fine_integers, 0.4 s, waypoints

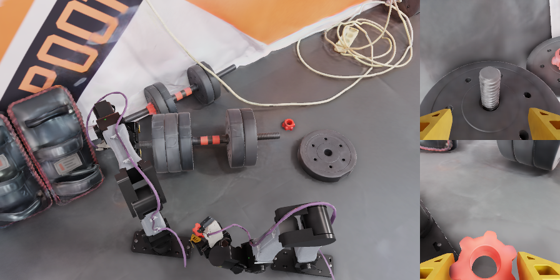R 46 104 54, 60 71 -37, 76 -65 -1, 49. L 293 359 158, 41 -17 -90, 91 20 38, 62. Camera -361 20 1265, 53 7 -84, 13 -99 0
4578,10439,5399,-20636,-9436,-13849,4894,29294,35855,15804,17433,20546,1886,6176

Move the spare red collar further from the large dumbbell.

1422,4501,5025,-21035,-9300,-14192,592,29272,35882,15793,17435,20546,1887,6248
